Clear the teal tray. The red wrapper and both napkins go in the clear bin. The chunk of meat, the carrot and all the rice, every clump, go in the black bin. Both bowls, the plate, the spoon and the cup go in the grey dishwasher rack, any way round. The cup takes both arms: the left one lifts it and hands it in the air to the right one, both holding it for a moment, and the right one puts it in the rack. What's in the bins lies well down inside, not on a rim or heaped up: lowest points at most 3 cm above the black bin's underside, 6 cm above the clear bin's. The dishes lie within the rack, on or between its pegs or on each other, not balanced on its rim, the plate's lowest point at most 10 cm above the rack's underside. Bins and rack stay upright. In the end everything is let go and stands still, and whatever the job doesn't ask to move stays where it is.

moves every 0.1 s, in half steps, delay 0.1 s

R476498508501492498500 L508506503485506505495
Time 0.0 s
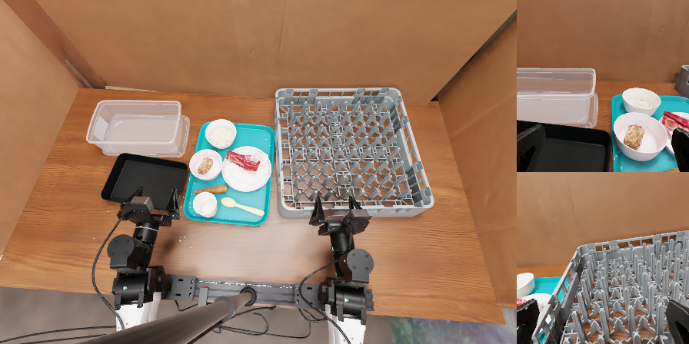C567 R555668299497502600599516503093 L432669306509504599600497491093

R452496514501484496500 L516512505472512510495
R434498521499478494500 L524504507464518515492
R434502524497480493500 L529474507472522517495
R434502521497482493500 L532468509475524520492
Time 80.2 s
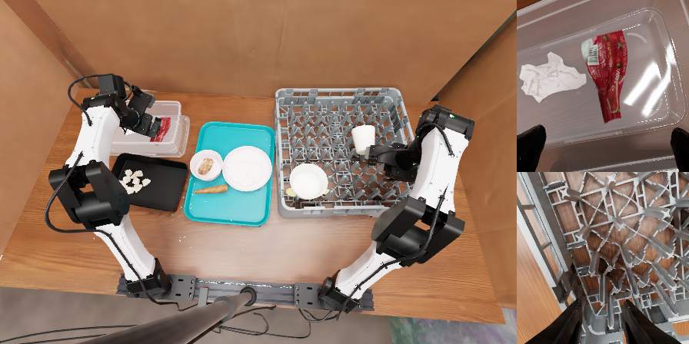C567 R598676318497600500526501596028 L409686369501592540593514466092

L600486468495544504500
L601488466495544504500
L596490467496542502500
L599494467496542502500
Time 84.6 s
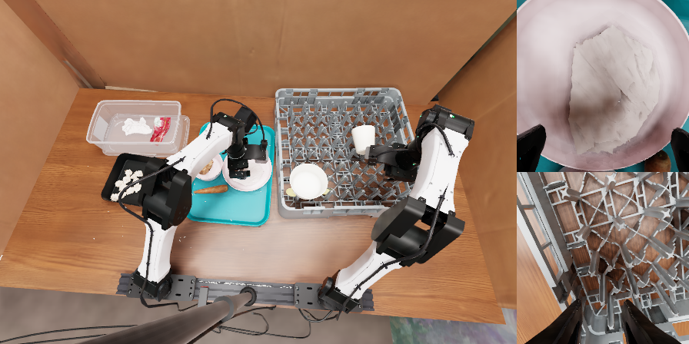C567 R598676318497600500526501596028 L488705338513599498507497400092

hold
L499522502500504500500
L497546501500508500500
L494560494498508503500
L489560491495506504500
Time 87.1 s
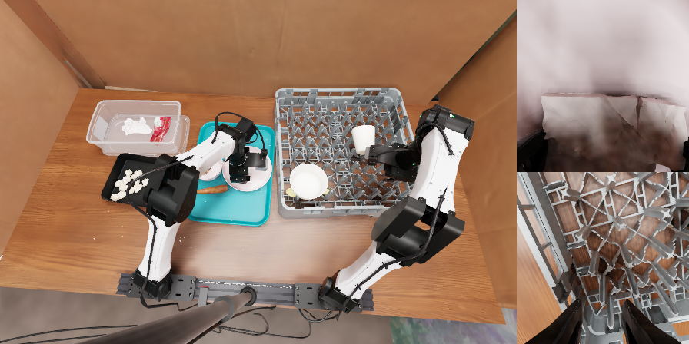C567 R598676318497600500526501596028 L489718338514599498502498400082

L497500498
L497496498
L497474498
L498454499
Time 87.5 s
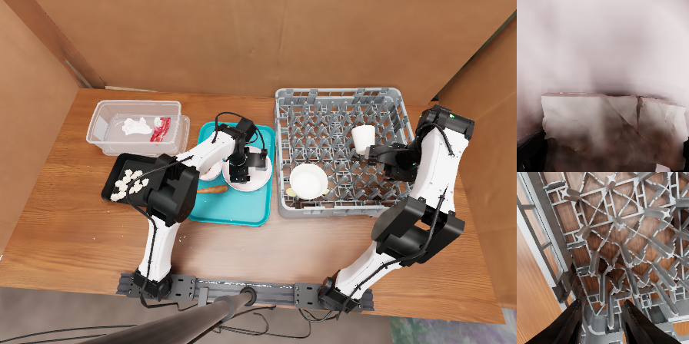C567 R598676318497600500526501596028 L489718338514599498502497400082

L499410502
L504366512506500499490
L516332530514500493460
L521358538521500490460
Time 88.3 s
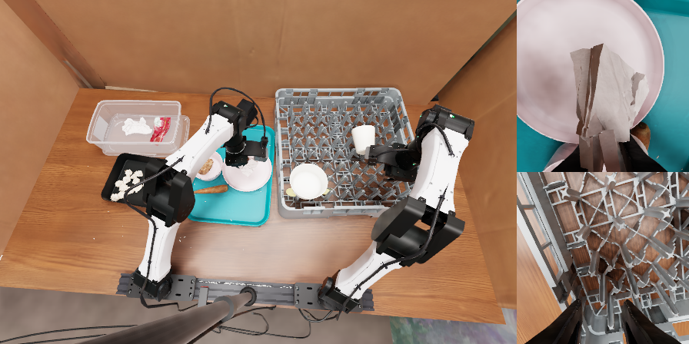C567 R598676318497600500526501596028 L487692337510599492502492400016

L509432515513498492490
L504452508509498494490
L507456512512498493490
L506460509509498494490
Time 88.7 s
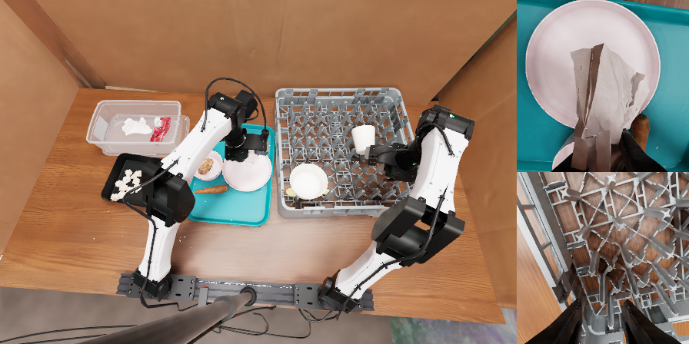C567 R598676318497600500526501596028 L488689338511599494502494400016

L504460508509498494490
L506462509509498494490
L504472505506500494490
L502478501
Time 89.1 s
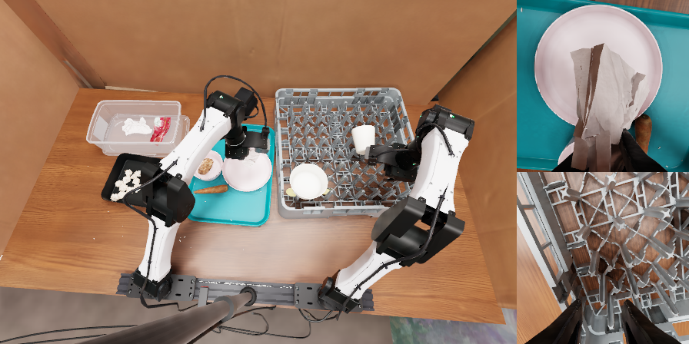C567 R598676318497600500526501596028 L488686339512599497502497400016

L501482498
L502484497
L501484498
L501486498
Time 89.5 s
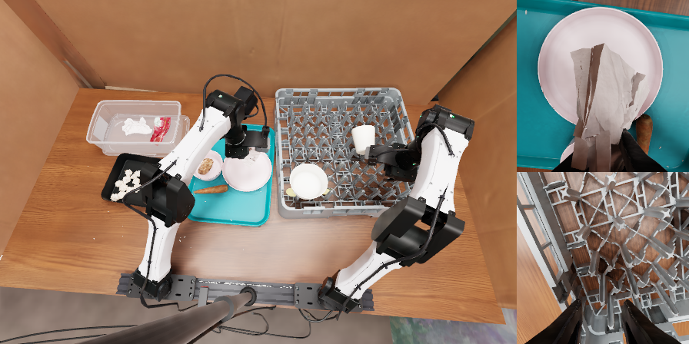C567 R598676318497600500526501596028 L489685339513599498502497400016

L501492498
hold
hold
hold
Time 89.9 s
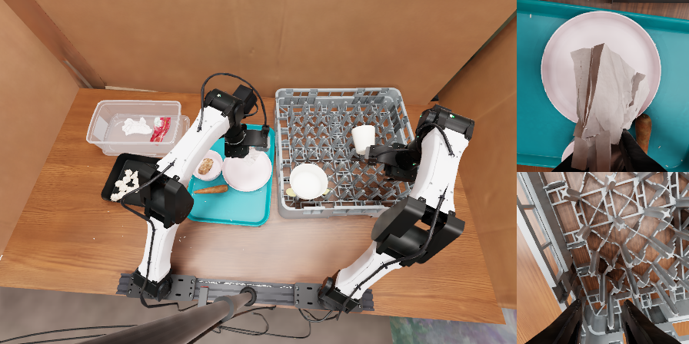C567 R598676318497600500526501596028 L489684339514599498502498400016

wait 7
R477500499503496499500 L483478508506494499490
R454500501507492500500 L466454516511488498490
R433496496509488501500 L451434523515482495490
R420480498513486499500 L438424529518478495490
R421476500514488500500 L439428531517478497490
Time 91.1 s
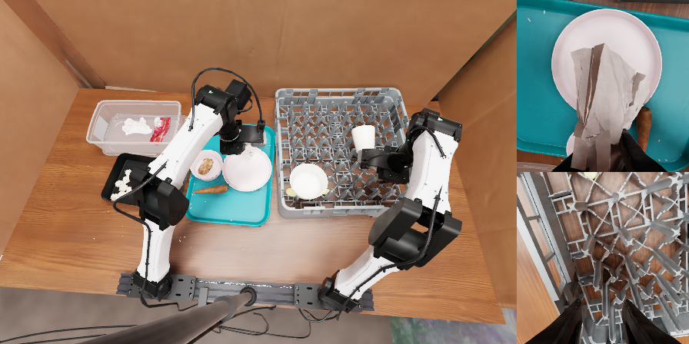C567 R590678317497600500520500598028 L484675341517598505508504400016

R416480500514488500500 L434440531516476498490
R410486498513488502500 L432450534514474500490
R404488497512488503500 L425454534512472500490
R426486496511492502500 L441466528511478502490
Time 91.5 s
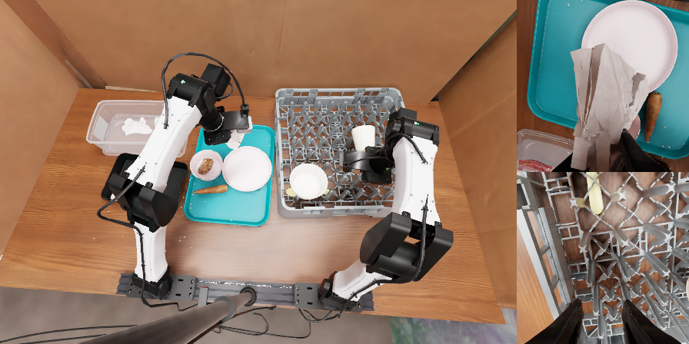C567 R577677317497600506511494599028 L474666345518597513519510402016

R427486495511492502500 L438470529512476500490
R421488496513492502500 L431472531512474500490
R408488494513488502500 L418468537513470502490
R428486496511492502500 L432474534512474500490
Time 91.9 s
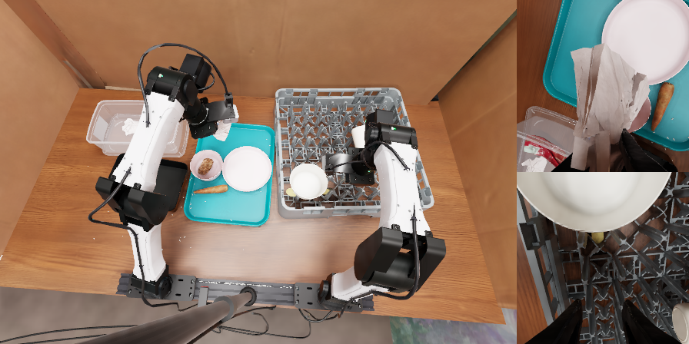C567 R565676317497599511503489599028 L464661349517596520531514406016

R430488494511494502505 L432474534513474502490
R424492495512492503505 L429472535514474500490
R409492493512488503500 L418468541516470501490
R432488494511492502500 L432472534514474500490
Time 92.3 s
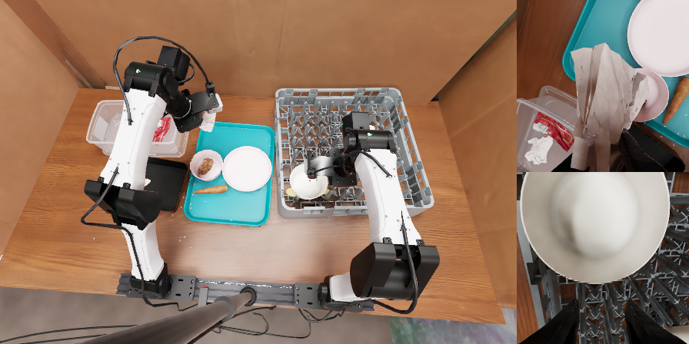C567 R552676317495599515495484599032 L454657354515595528542519411016

R433490492509494501500 L432474534514474500490
R428490493512494500500 L431478536514474500490
R413492493512490500500 L418474541516470501490
R438490493510494499500 L431480536513474502490
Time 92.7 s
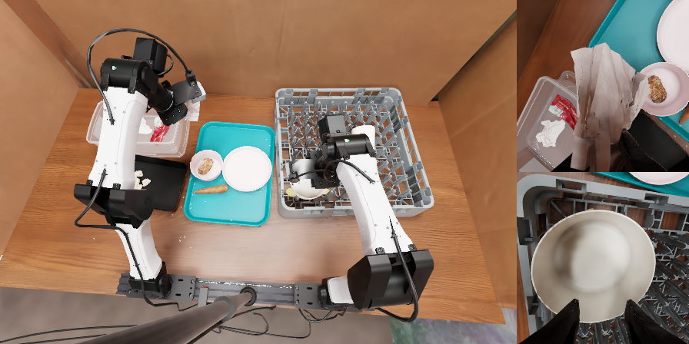C567 R539676317493598519487480597032 L444651359513592537553525419016

R440492494510494499500 L430494538512474500490
R432494494513494499500 L425508541509472501490
R425496494513492499500 L417514539507470500490
R432514491512494500500 L410524539504468501490
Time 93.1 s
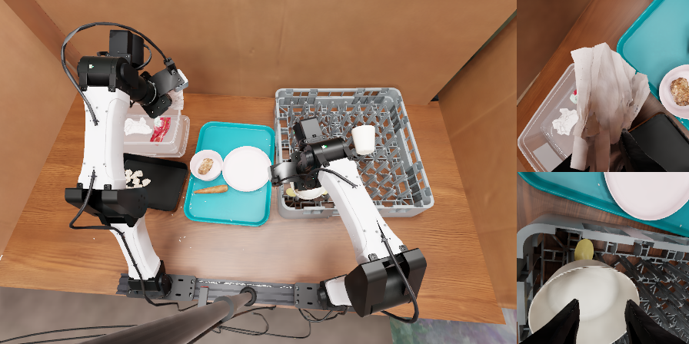C567 R527676317491597523479475595032 L433647364509588546563531429016

R442534493510494499500 L410534541503466499490
R444550490508494498500 L409544540500466500490
R459538490506498499500 L427552534496472499490
R462544489504498498506 L426564535494472498490
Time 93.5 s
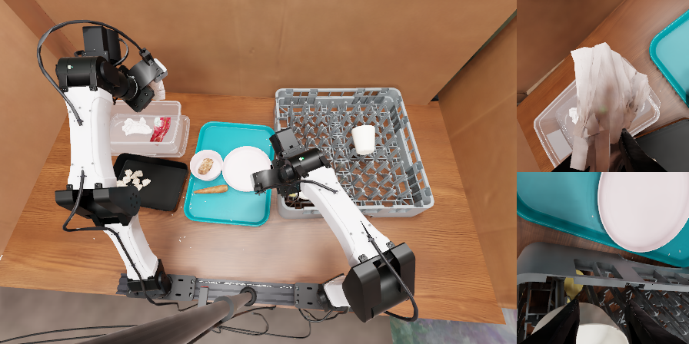C567 R517682316489595528474470592032 L421645368502584554573536442015

R458554494506496499506 L420572541492470497490
R448568492504494498500 L408584545491466496490
R464560489 L421580539489472498490
R468560491499498494500 L423568540497472498490
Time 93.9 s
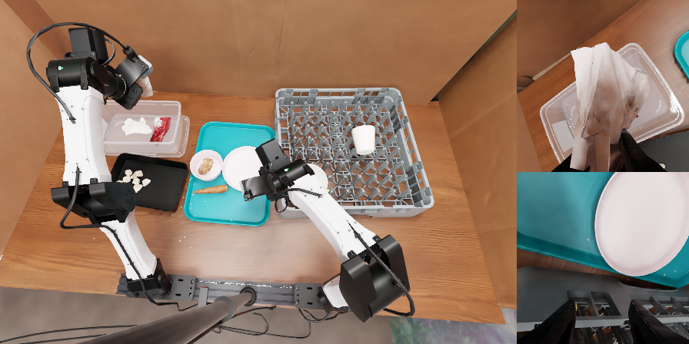C567 R509691316487594531470466589038 L410650373497584554581534452015

R465560499503496495500 L425554541501472498490
R467574502 L415566542502466497490
R478586505 L408586542499460494490
R491570503 L424592531493466496490
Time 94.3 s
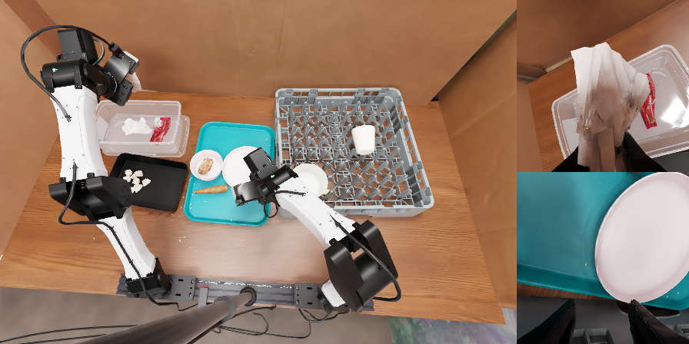C567 R503700318486593533467464587038 L400649379490578562586537466015

R497544498 L431616524486470493490
R498520496 L435630526483474493490
R497512498 L429640528481472492490
R498512496 L441628521480476494490
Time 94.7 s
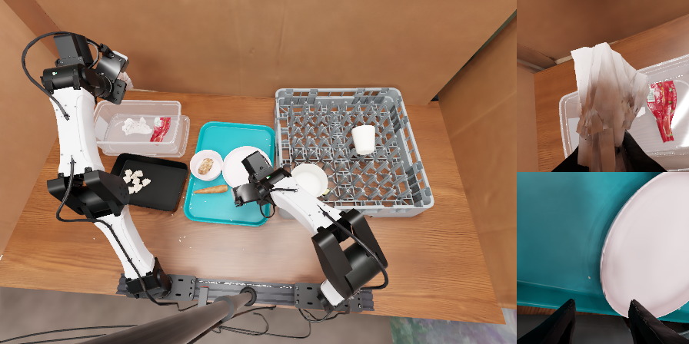C567 R503705319488594532467465588038 L392657383486579560591534476015

R498512496 L450630517482484495490
R499512494 L457626517485488497490
R499512494 L460634514485492497490
R499510494 L465632506481492497490
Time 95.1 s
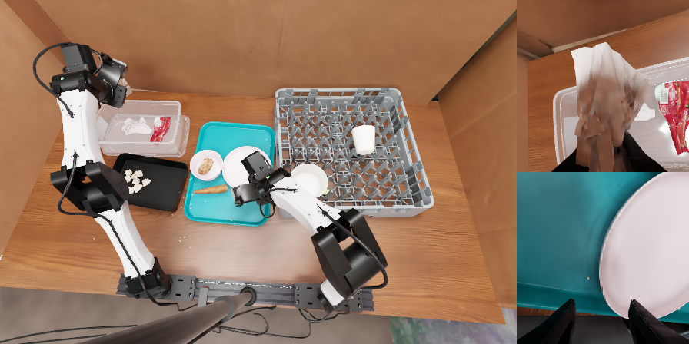C567 R503705319488594533467465588038 L387667386484579559592534480015

R499510494 L473646501481494497490
R499506497 L478652500482496498490
L482662495482496498490
L484632492482496498490
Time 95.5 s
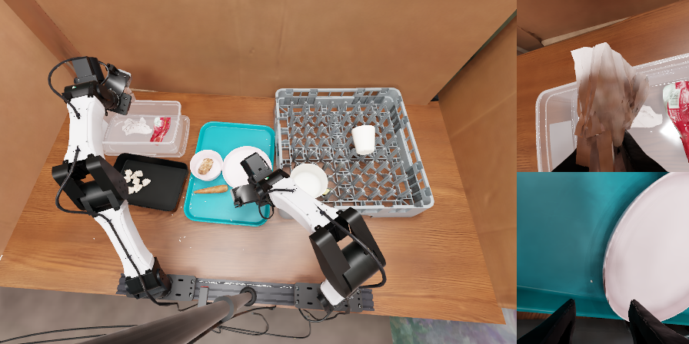C567 R503706318489594532467466588038 L385681388484581557593532480015

L485632490484496499490
L483638493487496498490
L484660487482496498490
L487654484482496498490
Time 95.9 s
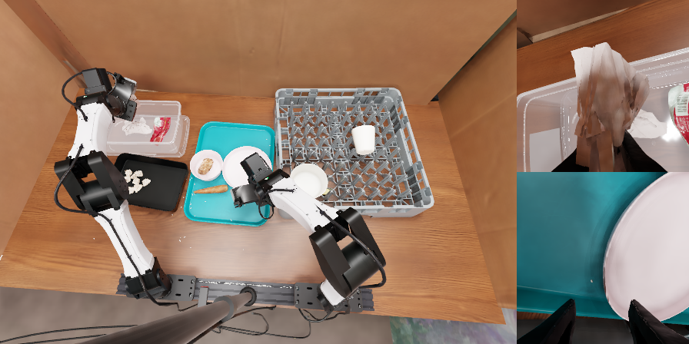C567 R503706318489594532467466588038 L384691390484580558593533481015

L486644481481496497490
L488620478482496498490
L487600480484496499490
L487588480484496499490
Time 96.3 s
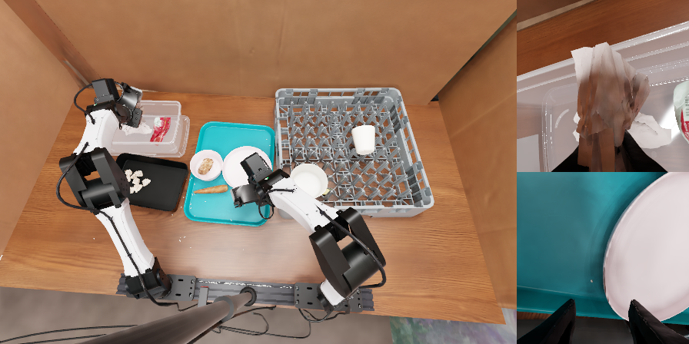C567 R503706318489594532467466588038 L384699390484581556593532480015

L486586481486496500490
L486586481486496500540
L487586480484496499540
L488586478484496499540
